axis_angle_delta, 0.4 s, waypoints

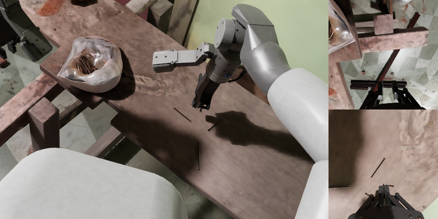R 537 -103 44, -1 8 -100, 98 18 0, 1. L 480 326 111, 0 -1 -100, -90 43 0, 18. Camera -5 -7 876, 52 -3 -86, 24 -96 17

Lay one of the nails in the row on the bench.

right position: -2.2 4.7 -0.8; rotation: 0.01 0.03 1.00 32.9; gripper: 0.0
left position: 0.0 0.0 0.0; rotation: -0.40 -0.34 0.85 0.1; gripper: 1.8
